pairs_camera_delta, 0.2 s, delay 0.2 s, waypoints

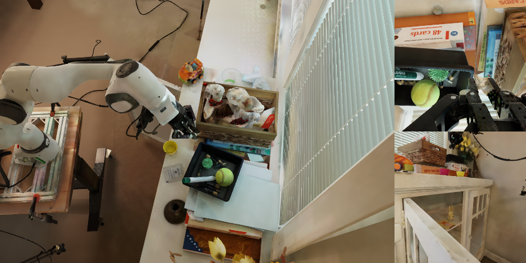R -9 8 1044, 54 53 65, 30 -85 44, 20. Camera 1150, 1 -45 -89

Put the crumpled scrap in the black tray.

position x=+65 y=+66 z=-23 rotation rx=-0.8 ry=+3.2 rz=-4.5 grip=-20
